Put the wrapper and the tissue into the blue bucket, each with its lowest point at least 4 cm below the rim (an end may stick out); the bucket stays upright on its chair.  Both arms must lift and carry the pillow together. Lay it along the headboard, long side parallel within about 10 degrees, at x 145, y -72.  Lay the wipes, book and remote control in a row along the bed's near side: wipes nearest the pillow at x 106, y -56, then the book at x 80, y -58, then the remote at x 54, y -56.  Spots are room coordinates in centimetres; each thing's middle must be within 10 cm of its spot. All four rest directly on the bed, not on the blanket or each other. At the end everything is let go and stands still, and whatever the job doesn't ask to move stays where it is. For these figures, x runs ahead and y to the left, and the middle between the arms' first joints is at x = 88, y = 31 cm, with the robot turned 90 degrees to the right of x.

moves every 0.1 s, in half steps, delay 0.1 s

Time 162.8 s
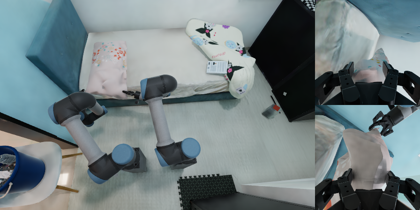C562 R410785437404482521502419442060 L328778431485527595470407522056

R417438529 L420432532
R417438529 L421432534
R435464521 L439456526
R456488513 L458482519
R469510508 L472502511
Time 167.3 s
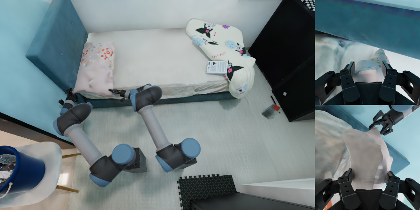C562 R373802451404481522502419441059 L290794445486526595470407521053

R496510495 L505504502
R496510495 L505504502
R496510495 L505504502
R496510495 L505504502
R498508494 L505502502
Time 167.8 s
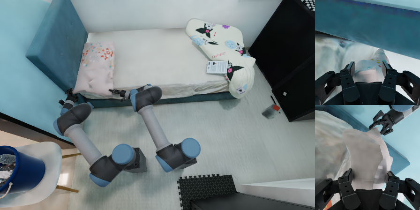C562 R373803451404481522502419441059 L289795445486526596471407521053

R498506494 L505502502
R498506494 L505502502
R496506495 L505502502
R496506495 L505502502
R496504495 L505502502
R498504494 L505502502
R498504494499500498526 L505502502500502500533
R496504495499500498526 L505502502500502500533
R497504497500500500526 L505502502500502500533
R497500497501500502521 L505502502500502500526
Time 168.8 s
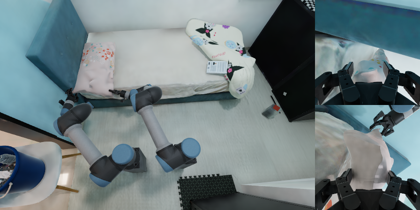C562 R373803450404482522502419441070 L290795445486526596471407521065

R499502498500500500509 L504502500500500500515
R499504498
hold
hold
hold
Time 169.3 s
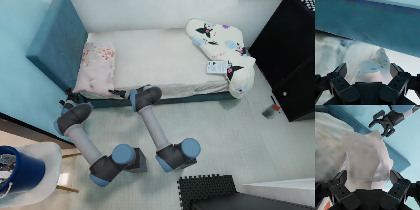C562 R372804450404482522502419441085 L290796445487526596471407521085

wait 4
R512502497 L500496489
R524506495 L502492478
R534506493 L503490469
R535504495 L502488467
R535502495 L502486467
R533502497 L502484467
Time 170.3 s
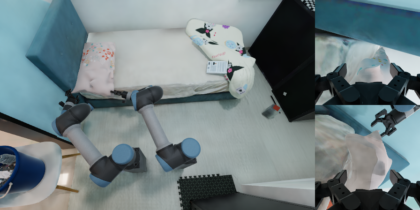C562 R377805448404482522502419441085 L291795440487526596471407521085

R535502497 L502484467
R533502497 L499486466
R526500496 L499488475
R553472492 L502464445
R584442484 L510438416
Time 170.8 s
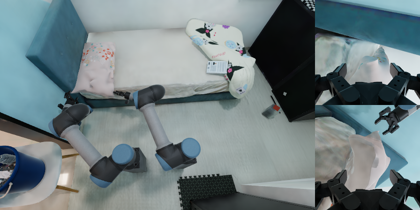C562 R384806447404482522502419441085 L292793433487526596470407521085

R573448488 L507446426
R533474497 L501472470
R501496504 L495494498
L497496497
L497496499
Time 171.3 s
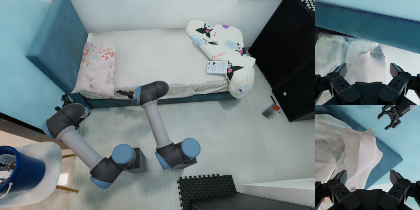C562 R394799445404482522502419441085 L294786424486526596471407521085

L497496499
L497498499
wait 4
R522488496499504498500
R541476490499506496500
R569456483498512494500
R581446481498516494500
R596436477497520493500
R603432476497520493500
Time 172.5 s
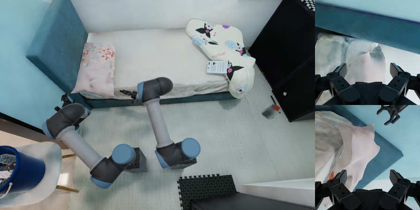C562 R406792442406486530494418443085 L293786423486526596471407521085

R609430476496520491500
R609430476497520493500
R608430474496520491500
R606432475497520493500
R608432474496522491500
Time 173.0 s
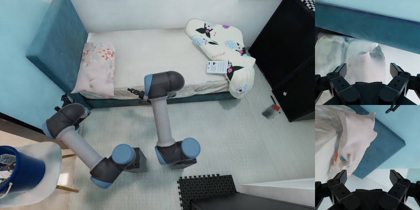C562 R431776436411493545480417447085 L293786423486526596471407521085

R608432474496522491500
R610430473496522491500
R608432474496520491500
R608432474496520491500
R608432474496520491500
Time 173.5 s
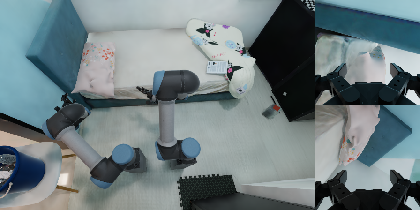C562 R455760430419500559466418454085 L293786423486526596471407521085

R608432474497520493500
R607432472497520493500
R607432472494520491500
R609432472494520491500
R609434472496520491500
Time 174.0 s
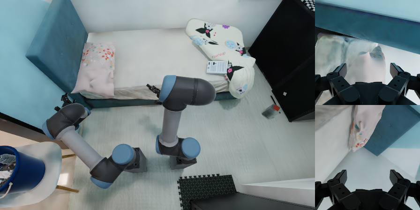C562 R480744424430508571454419464085 L293786423486526596471407521085

R609434472496520491500
R607432472496520491500
R607432472494520491500
R607432472496520491500
R609434472496520491500
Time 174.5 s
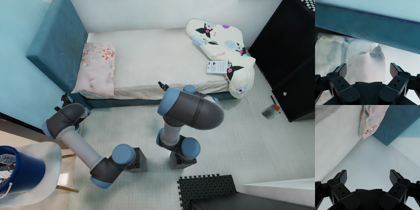C562 R507727417444515582443422476085 L293786423486526596471407521085

R609432472496520491500
R610432473497520493500
R608430474496520491500
R610432473496520491500
R610430473496520491500
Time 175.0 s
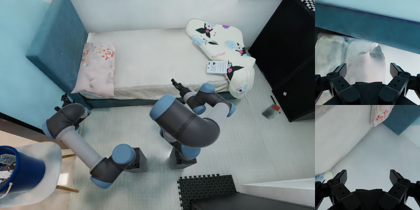C562 R532712410459521589434426488085 L293786423486526596471407521085

R611432475497520493500
R571456485498514494500
R530482494499506496500
hold
hold
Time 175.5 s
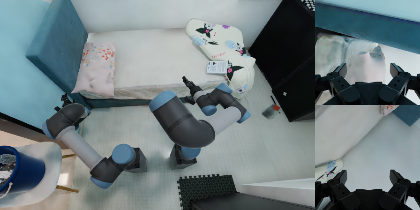C562 R546703407469524592431428495085 L293786423486526596471407521085

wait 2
R505496502502500499500
R519488503507500495500
R539474506516500487500
R559460509524502480500
R578448506531502470500
R594438497536502462500
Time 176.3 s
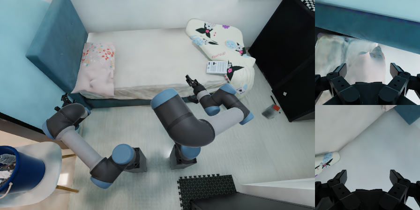C562 R553698408471517594424436488085 L293786423486526596471407521085

R606432486539500452500
R613430475540500443500
R617434458538498433500
R618444440532498425500
R619456420525496417500
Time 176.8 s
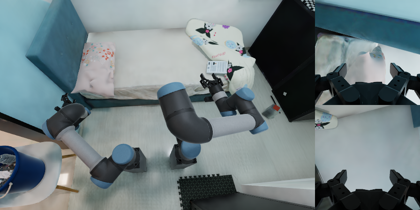C562 R577683403474499596406478474085 L293786423486526596471407521085

R616474402515494412500
R618492384504494408500
R618512365490494405500
R620526342477494404500
R621540318463494407500
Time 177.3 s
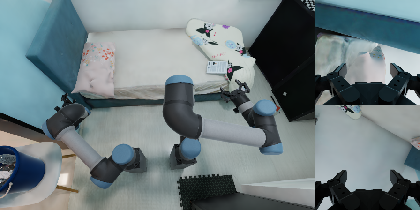C562 R604680378472514595417546469085 L293786423486526596471407521085

R620546293451496414500
R616546267438500421500
R604540243430504431500
R589528221421508441500
R566510207417510453500
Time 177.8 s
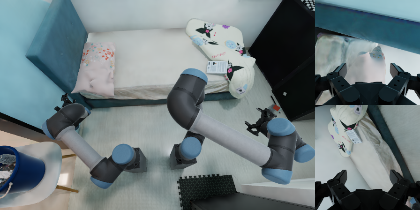C562 R629690327495566575456566440085 L293786423486526596471407521085

R538488201415514465500
R509468204416518478500
R481452215419522485500
R458438237424524494500
R437428267433524499500
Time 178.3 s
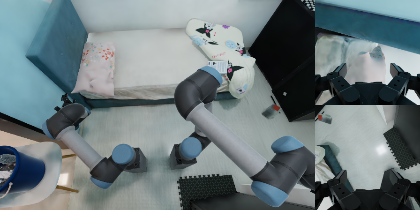C562 R634686261519596519458525413085 L293786423486526596471407521085

R427422301441524502500
R426426336448522505500
R433434374459518506500
R446448412470514506500
R464466448482508503500
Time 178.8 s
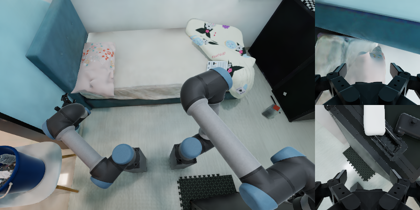C562 R619670222516595475443488418085 L293786423486526596471407521085

R484484476492504501500
R495494493
hold
hold
hold
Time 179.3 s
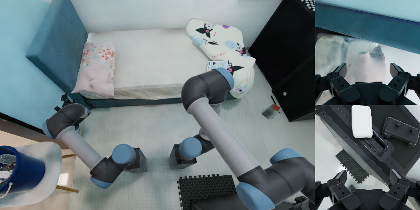C562 R616667217515594469442483421085 L293786423486526596471407521085

hold
R508504488
R533518465504498499500
R571542435509496496500
R605568411516494496500
R626590400517492495500
R631606403517492495500
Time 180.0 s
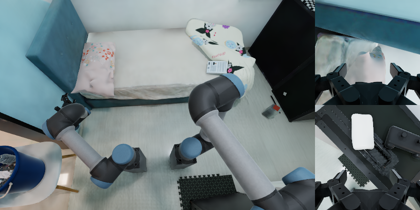C562 R629675205517595476443489418085 L293786423486526596471407521085

R626612417517492495500
R605602439516494496500
R571572463510496498500
R533536485
R512510497
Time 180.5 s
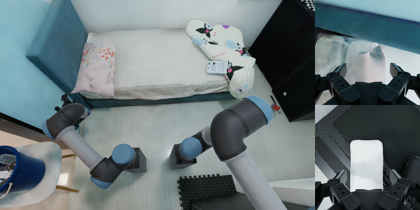C562 R651696190521597487447500415085 L293786423486526596471407521085

R503502501
R503502501
R503502501
R503502501
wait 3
R499510503
R495520504
R499530503
R502530499
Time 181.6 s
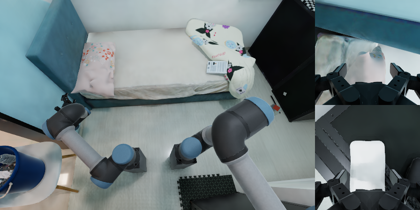C562 R652699190521597487447500415085 L293786423486526596471407521085

R505532496
R505534496
R506536498
R506534498
R504522500
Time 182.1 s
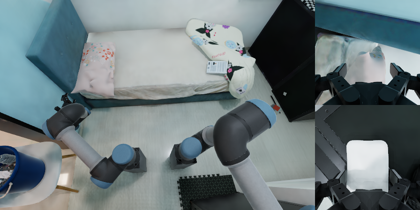C562 R653705189521597487447500415085 L293786423486526596471407521085

R500510500
hold
hold
R498502501500500500460
R498502501500500500460
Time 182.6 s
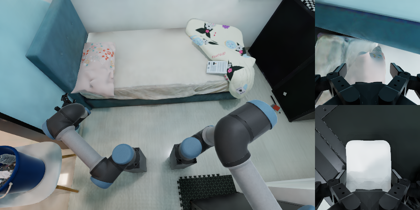C562 R654707189521597487447500415084 L293786423486526596471407521085

R498502501500500500460
R498502501500500500460
R498502501501500502460
R498502501501500502460
R498502501501500502460
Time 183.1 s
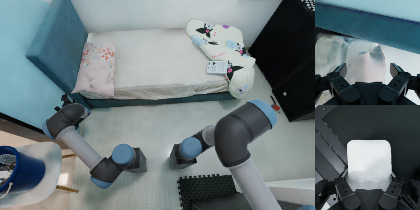C562 R654707189521597487447500415069 L293786423486526596471407521085

hold
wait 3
R500480500
R500458500
R494424507
R490406513
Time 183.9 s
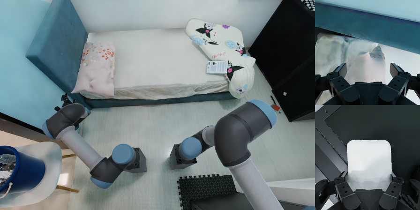C562 R653703189520597488447500415069 L293786423486526596471407521085

R468400534499496498490
R451406550499494498490
R432416568499492498490
R429422571497494499490
R426428575497494499490
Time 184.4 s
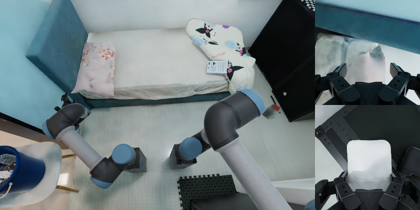C562 R642683201521597489451500413069 L293786423486526596471407521085

R428430574499492498490
R429430576500492500490
R429432576500492500490
R429430576497494499490
R428430574499492498490
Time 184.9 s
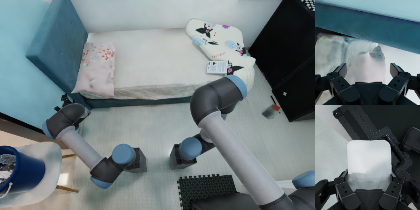C562 R628669216521597490455500411069 L293786423486526596471407521085

R455454548
R478478522
R500494500
R499494498
R500496500
R500496500
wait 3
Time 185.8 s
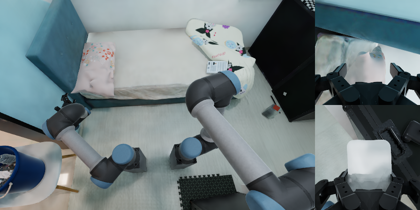C562 R621662224522597490458501409069 L293786423486526596471407521085

R503498503
R514502514498496501490
R530504533498492501490
R547510554500486500490
R561512573500482500490
R571518592500478500490
R577520612501474502490
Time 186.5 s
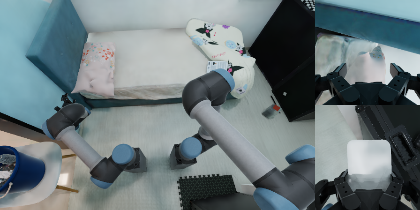C562 R630664234523597492466500406069 L293786423486526596471407521085

R577524633501470502490
R573524652501468502490
R567528669501466502490
R557528682501464502490
R544530696501462502490
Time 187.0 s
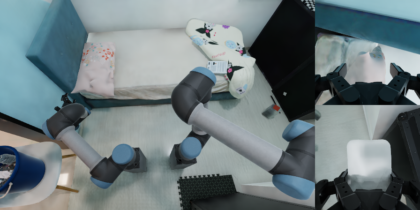C562 R648669271523597499493500400069 L293786423486526596471407521085

R526532705500462500490
R506532711500460500490
R487532712498460501490
R469530708498460501490
R450532703500462500490
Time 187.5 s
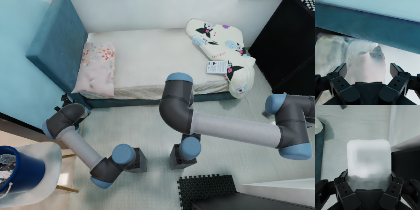C562 R649674313523597505521500402069 L293786423486526596471407521085

R434532692500462500490
R421530680500464500490
R412526664500466500490
R407524645500470500490
R406524626500472500490
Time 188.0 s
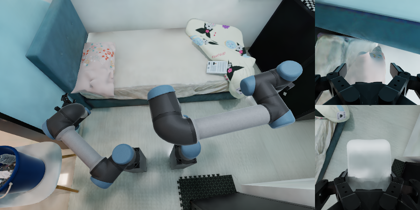C562 R634680355521597512548500412069 L293786423486526596471407521085

R408522605500474500490
R416520587500478500490
R430516567498482501490
R448514547498488501490
R467510526500492500490
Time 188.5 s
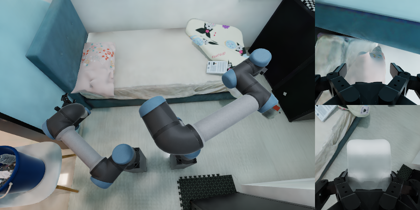C562 R615684376519597515563500422069 L293786423486526596471407521085

R485506510
R494504502
hold
hold
hold
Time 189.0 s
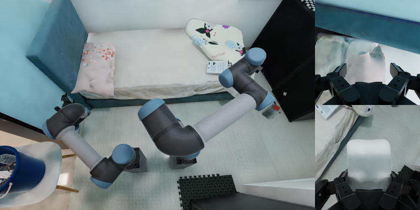C562 R612684378519597516564500423069 L293786423486526596471407521085

hold
R500500506
R503498525500496500490
R507496551500490500490
R511494582500484500490
R508496611500478500490
R502500641500474500490
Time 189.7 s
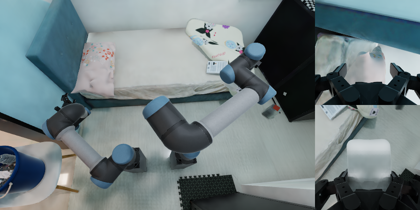C562 R613684389517597517569500428069 L293786423486526596471407521085

R490510670500470500490
R474522695500466500490
R451538718500464500490
R424556737500460500490
R393576749500458500490
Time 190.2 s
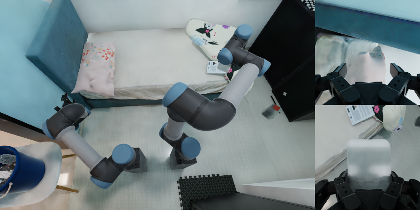C562 R607689430512597521585500448069 L293786423486526596471407521085

R355596753500456500490
R396568662500472500490
R371582657500472500490
R330608667500468500490
R347596647500472500490
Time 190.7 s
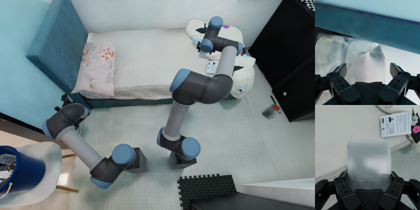C562 R575710481506597524597500477069 L293786423486526596471407521085

R327608627500472500490
R287630624500468500490
R307616609500470500490
R301622584500472500490
R269642568500468500490
